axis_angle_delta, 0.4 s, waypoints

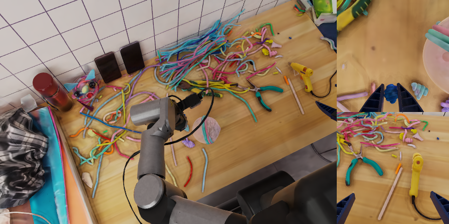R 240 -317 144, 79 21 -57, 23 -97 -3, 102. L 423 170 44, 5 -43 -90, -99 -11 0, 17. Camera 161 357 1073, 28 -13 -95, -43 -90 0

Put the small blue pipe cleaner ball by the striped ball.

left position: 0.1 -1.1 -2.9; rotation: 0.11 0.19 -0.97 4.1; gripper: 0.0
